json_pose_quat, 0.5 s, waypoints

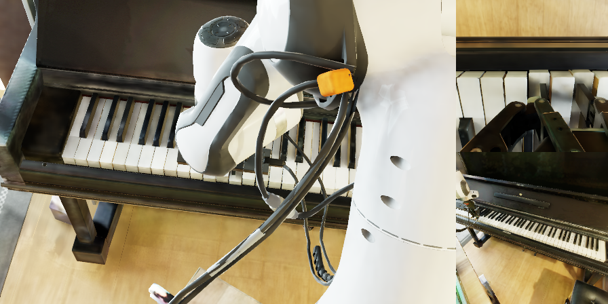R 319 375 2, 0 0 -100, -41 91 0, 36. Camera -176 60 949, 46 29 -84, 54 -84 1
{"arm": {"position": [0.319, 0.375, 0.002], "rotation": [0.000, -0.211, 0.977, -0.002], "gripper": 0.036}}

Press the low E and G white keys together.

{"arm": {"position": [0.310, 0.370, 0.076], "rotation": [-0.002, -0.213, 0.977, -0.002], "gripper": 0.076}}
